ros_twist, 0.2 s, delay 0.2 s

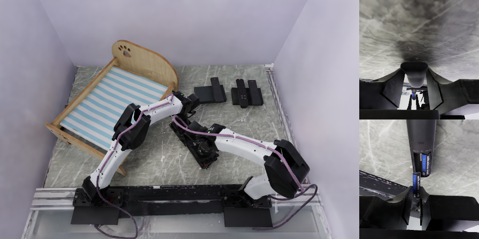R 133 -137 61, 7 6 -100, 49 -87 -2, 13. L 262 -68 15, -20 -13 -97, 53 -85 1, 41. Camera -168 -15 958, 50 -1 -86, 1 -100 2

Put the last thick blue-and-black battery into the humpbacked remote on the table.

right_twist: {linear: {x: 0.000, y: 0.001, z: 0.003}, angular: {x: 0.00, y: 0.00, z: 0.00}}
right_gripper: {position: 0.000}
left_twist: {linear: {x: 0.000, y: 0.000, z: 0.000}, angular: {x: 0.00, y: 0.00, z: 0.00}}
left_gripper: {position: 0.000}
